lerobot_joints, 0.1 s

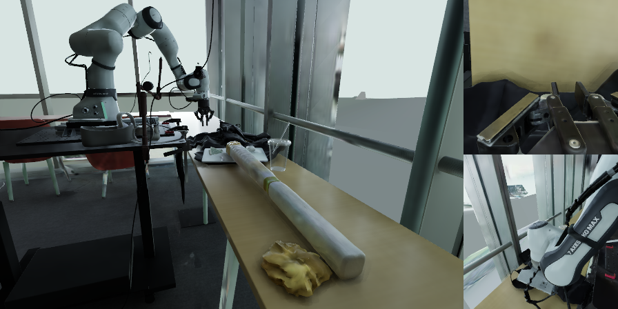R joints 55 52 -21 -104 30 151 94, 525 334 95, 3 -2 -100, 99 17 3, 26. Camera 258 -1316 372, 25 93 -28, 96 -26 0
{"j1.pos": 55.1, "j2.pos": 52.0, "j3.pos": -21.4, "j4.pos": -104.1, "j5.pos": 30.3, "j6.pos": 150.7, "j7.pos": 94.5, "grip.pos": 30}

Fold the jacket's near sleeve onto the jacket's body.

{"j1.pos": 51.1, "j2.pos": 44.2, "j3.pos": -17.8, "j4.pos": -110.1, "j5.pos": 28.4, "j6.pos": 148.1, "j7.pos": 78.9, "grip.pos": 46}
